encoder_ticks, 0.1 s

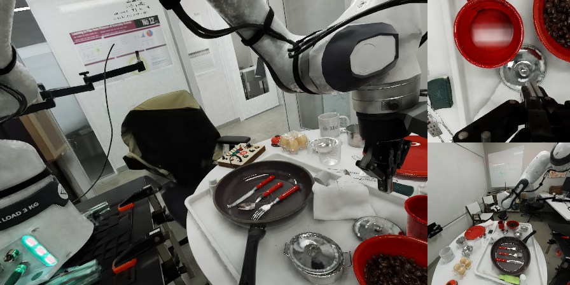R joints -35 52 14 -92 -20 142 -99, 630 -264 134, 0 -3 -100, -100 2 0, 0. Camera 241 -483 450, 30 89 -34, 87 -40 -28
1649,2640,2207,1006,1818,3660,926,0

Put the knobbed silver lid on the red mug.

1657,2647,2200,988,1795,3688,917,32
